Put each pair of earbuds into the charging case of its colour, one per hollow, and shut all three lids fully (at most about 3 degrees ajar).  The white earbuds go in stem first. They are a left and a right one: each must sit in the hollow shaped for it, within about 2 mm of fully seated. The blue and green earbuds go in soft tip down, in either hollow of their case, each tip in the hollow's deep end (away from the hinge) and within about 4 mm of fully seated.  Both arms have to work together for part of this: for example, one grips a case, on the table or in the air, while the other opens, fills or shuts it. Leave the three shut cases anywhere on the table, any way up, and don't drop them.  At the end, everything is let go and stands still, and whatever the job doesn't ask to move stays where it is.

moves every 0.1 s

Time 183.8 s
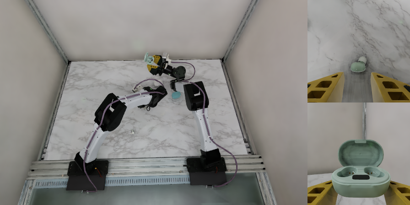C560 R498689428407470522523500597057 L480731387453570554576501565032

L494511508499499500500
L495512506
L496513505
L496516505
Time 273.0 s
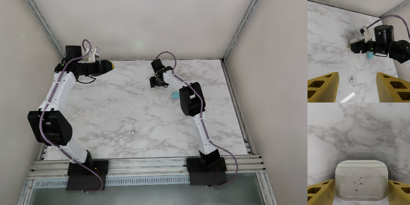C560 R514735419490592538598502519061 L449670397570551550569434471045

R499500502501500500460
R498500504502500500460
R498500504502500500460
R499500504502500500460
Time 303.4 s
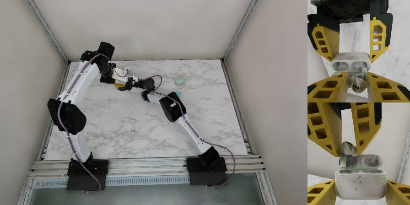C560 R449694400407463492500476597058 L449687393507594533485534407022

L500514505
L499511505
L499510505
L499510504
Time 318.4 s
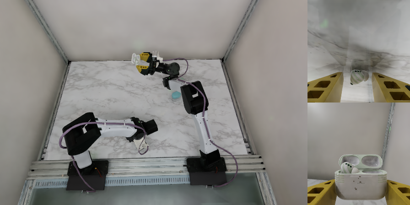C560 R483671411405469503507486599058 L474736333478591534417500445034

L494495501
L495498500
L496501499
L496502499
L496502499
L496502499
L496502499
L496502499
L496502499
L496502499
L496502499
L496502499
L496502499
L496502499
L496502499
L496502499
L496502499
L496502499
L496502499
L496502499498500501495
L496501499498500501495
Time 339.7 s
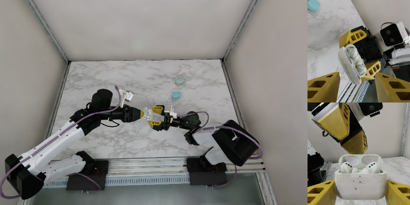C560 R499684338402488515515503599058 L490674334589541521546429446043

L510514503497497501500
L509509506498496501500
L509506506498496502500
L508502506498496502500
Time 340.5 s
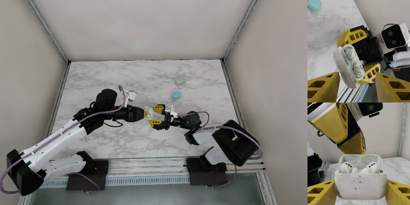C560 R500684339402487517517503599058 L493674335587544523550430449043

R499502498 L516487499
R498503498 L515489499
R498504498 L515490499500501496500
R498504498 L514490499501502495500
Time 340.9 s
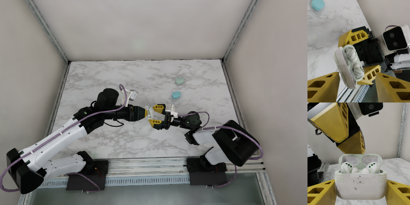C560 R500683339402487518517502598058 L493673335585547525553430451043

R498504497 L514490498501503495500
R498504497 L514490498501503495500
R498504497 L514490498501503495500
R498504497 L514490498501503495500
R498504497 L514490498501503495500
R498504497 L514490498501504495500
R498504497 L514490498501504495500
R498504497 L514490498501504495500
R498504497 L514490498501504495500
R498504497 L514490498501504495500
R498504497 L507493498501504495500
R498504497 L502495498501504495500
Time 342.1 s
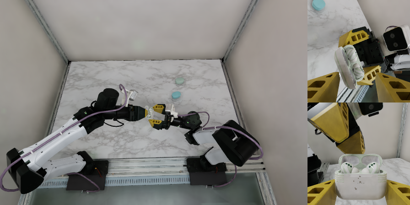C560 R500683339402487518517502598058 L493673335585547525553430452043

R498504497 L501496498501504495500
R498504497 L503495497501504495500
R498504498 L505494496502504496500
R498504498 L507494497502503497500
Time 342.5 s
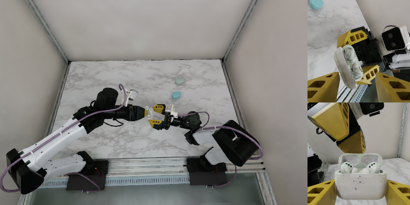C560 R500683339402487517517502599058 L493673335586546524551429452043

R498504498 L507493498502503497500
R499504499 L509491498502502497500
R499504499 L511490497502502497500
R499504499 L513489497502502496500
R499503499 L515488497502502496500
R499503499 L517488497502503496500
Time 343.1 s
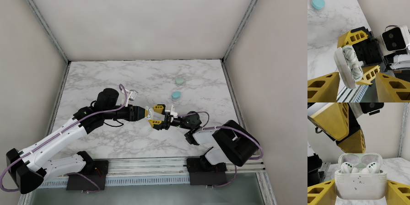C560 R500683338402487517517503599058 L493673335585547525553430452043

R499503499 L519486496502503495500
R499502499 L519487496501504495500
R499502499 L517490497501504495500
L512495500500502496500
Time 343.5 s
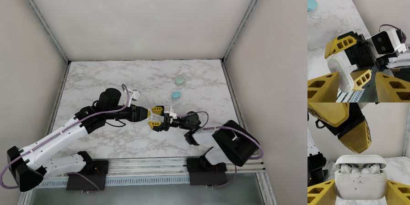C560 R499684336401489513513503599058 L497670333586545523550430449043

R503499506500503501490 L507497503500500497500
R503499507500504501490 L506497503
R503499507500503501490 L505498502
R502499505 L504499502
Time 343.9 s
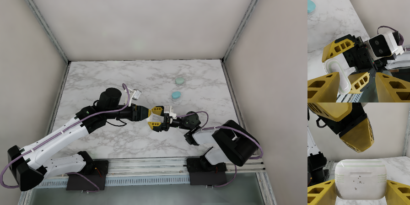C560 R499685336401489513512504599058 L498670334587543523549429449043

R502498504 L503500501
R502496504
R502496503
R502497503
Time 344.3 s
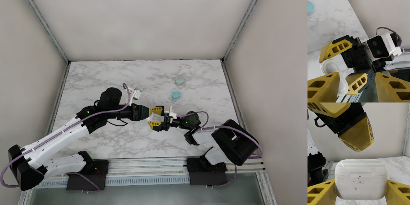C560 R499685337402489514513503599058 L499669334588542523548429449043

R501498502
hold
hold
hold
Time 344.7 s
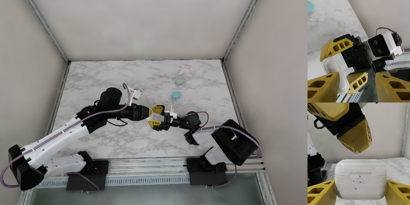C560 R499684337402488514514503599058 L499669334588542523548429449043

hold
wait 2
R494507509496502496490 L491494502499500501516
R488514519493504493490 L483485504500500501516
R482524528489506488490 L471478503500501501509
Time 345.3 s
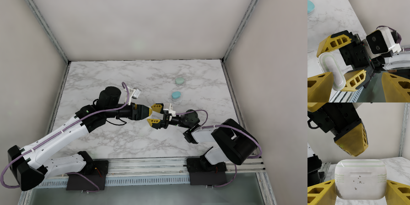C560 R498684341402489517517505598058 L497668335588543523548428450059

R480536532486508483490 L462472502
R482539525487507483490 L464477495501502502500
R484543521487506481490 L463477487501504502500
R485546520487506479490 L462479483500504503500
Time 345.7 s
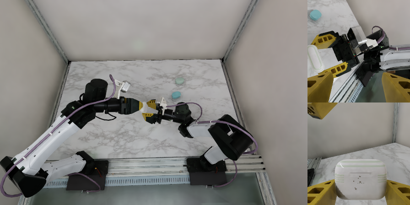C560 R492691350403504525526514596058 L487659338587542525549428450059

R488541516489505481490 L464484484499504503500
R489541513490504480490 L464482479499504502500
R491545510489503478490 L464482474499504501500
R492541507491502479490 L468484474499504501500
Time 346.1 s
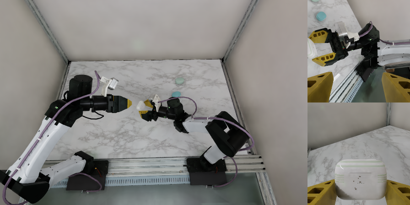C560 R488699356407522530534518592058 L476653336587542526549429450059

R493543505490502477490 L478490476499504501500
R495547503490501474490 L489497480498505501500
R497549501489501472490 L494502485498504501500
R501551498488500470490 L495502489498503501500
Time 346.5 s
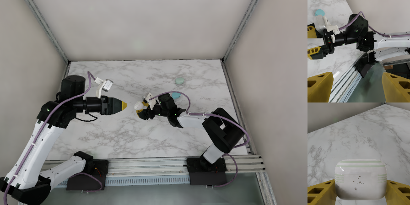C560 R485708360415543532542518589058 L473651332588542524548428449059

R506550493488499469490 L495500492
R510549489488498468490 L495500493
R514546484489496467490 L496499494
R517544481489495467490 L498499495
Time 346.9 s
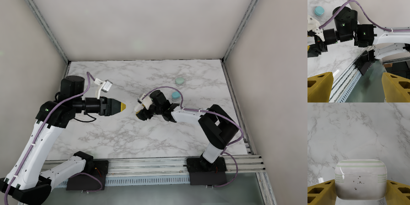C560 R485716362428563529548514587058 L472651331588543522548428450059

R521541478489494467490 L499499496
R524539476489494467490 L499498498
R527537474489493468490
R527534473489492470490
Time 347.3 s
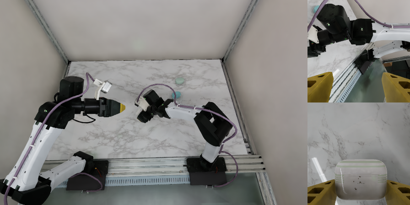C560 R489724359449583523549506587058 L472651330588543522547428449059

R526529474490492474490
R521526477491493480490
R517523479493494485490
R513521482494494489490
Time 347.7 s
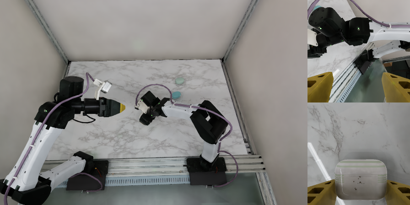C560 R493729357462591518548502588058 L472651330588543522547428449059

R511519483494494491490
R510518484495494492490
R509518483495494492490
R509517484495495493490
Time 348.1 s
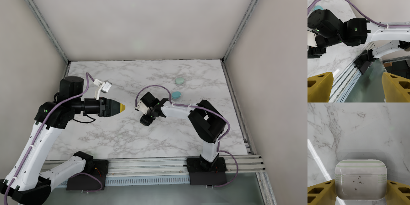C560 R494731357464592518547501588058 L472651330588543522547428449059

R508515483495495494490
R508513484495495494490
R508512484495495494490
R508512484495495495490
R507512484495495495490
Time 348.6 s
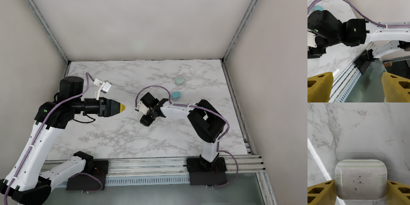C560 R494732357465592517547501588058 L472651330588543522547428449059

R507511484495495495490
R508511485495496495490
R507509487495497496490
R506507490496498497490
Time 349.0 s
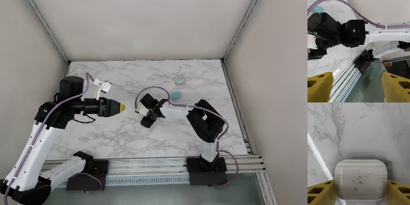C560 R495733355468593515544501590058 L472651330588543522547428449059

R504505493497499498490
R502503495
R501502496
R500501498
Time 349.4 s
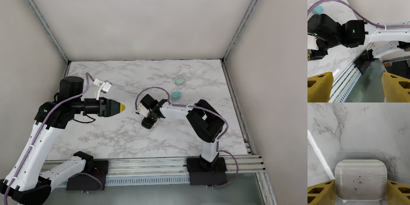C560 R496735353470594512543502590058 L472651330588543522547428449059

hold
hold
hold
hold
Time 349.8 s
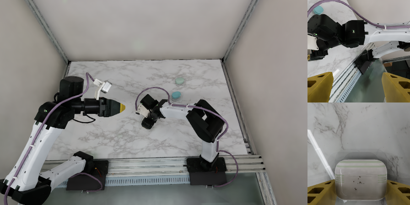C560 R496735353469594512543503590058 L472651330588543522547428449059

R499500500500500501529
R499501501500500501529
R499501501500500500525
hold
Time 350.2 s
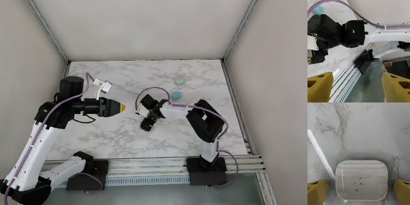C560 R496735353469594511543503590086 L472651330588543522547428449059

R502492501
R504483500
R507467499
R508450499
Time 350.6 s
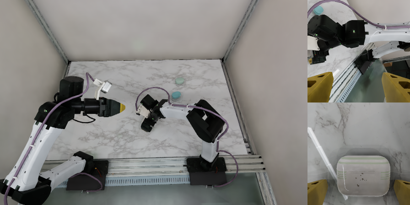C560 R498734351472596509543504590086 L472651330588543522547428449059

R510431499503501502500
R508418501505501504500
R507435501504500504500
R507459501503500502500
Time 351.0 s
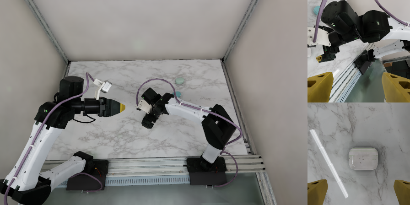C560 R498716350469594511542503591086 L472651330588543522547428449059

R507481500
R505488502
R502486505
R501486506503501502500
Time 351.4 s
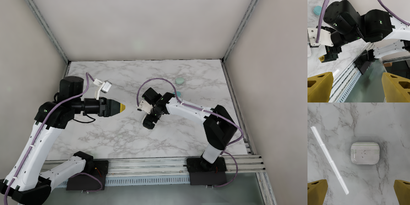C560 R500716349471595509542504591086 L472651330588543522547428449059

R500485507503501503500
R499486507503501503500
R497487505503501503500
R497492503
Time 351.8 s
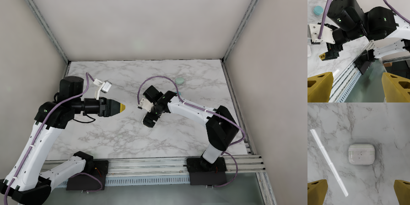C560 R500713350469594511543503590086 L472651330588542522547428449059

R499498500
hold
hold
hold
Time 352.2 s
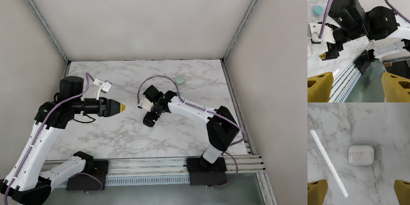C560 R500712351468594512543503590086 L472651330588542522547428449059

hold
hold
hold
hold
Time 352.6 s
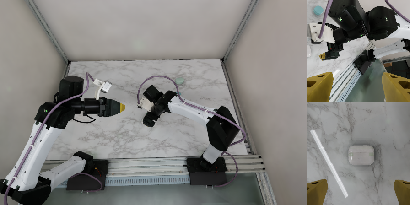C560 R500712351468594512543503590086 L472651330588542522547428449059

hold
hold
hold
hold
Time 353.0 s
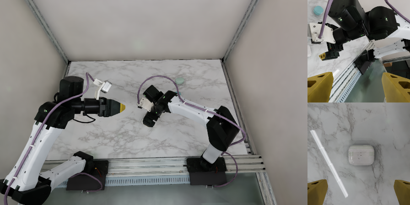C560 R500712351468594512543503590086 L472651330588542522547428449059

done
